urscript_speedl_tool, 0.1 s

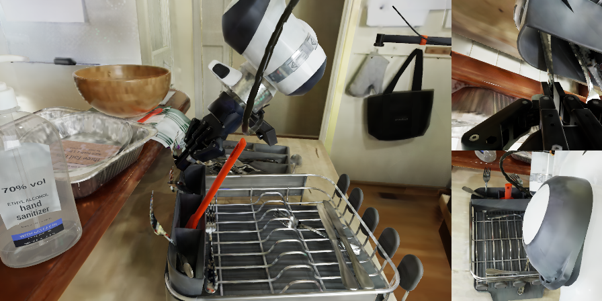R -80 286 511, -66 72 -22, 42 11 -90, 10. Camera 472, 1 45 89, 100 -3 0

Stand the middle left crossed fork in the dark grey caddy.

speedl(in_tool([0.000, 0.000, 0.000, 0.00, 0.00, 0.00]), a=5)
rq_move(183)
